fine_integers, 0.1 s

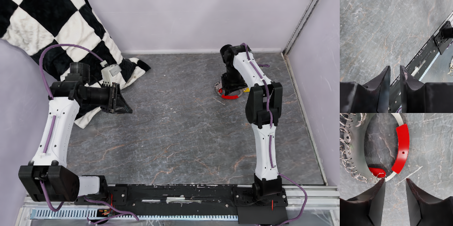R 467 -223 55, 5 -23 -97, -99 -11 -2, 31. L 251 181 256, 29 -76 -58, -51 -63 58, 13. Camera -164 9 963, 49 3 -87, 1 -100 -3
46661,-22252,5476,22241,-19903,2875,3118,25112,18146,25646,22134,-4666,6248,1261

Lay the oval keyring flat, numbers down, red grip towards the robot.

45782,-21012,8592,23296,-17752,3503,3180,25113,18156,25641,22142,-4665,6254,1178
